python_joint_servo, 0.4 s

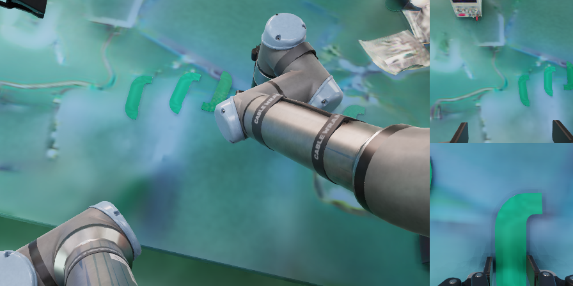R joints -50 -116 -109 -45 90 34, 515 -42 11, 0 0 -100, 10 -99 0, 40. L joints -44 -53 -112 -85 70 41, 372 364 415, 48 -1 -88, 1 -100 1, 88. Camera -2 3 861, 44 5 -89, 20 -98 4
right.servo_j([-0.868, -2.019, -1.905, -0.790, 1.569, 0.595])
right.gripper.move(0.040)
left.servo_j([-0.772, -0.921, -1.946, -1.490, 1.219, 0.724])
left.gripper.move(0.088)

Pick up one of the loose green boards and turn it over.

right.servo_j([-0.869, -2.018, -1.907, -0.789, 1.569, 0.593])
right.gripper.move(0.017)
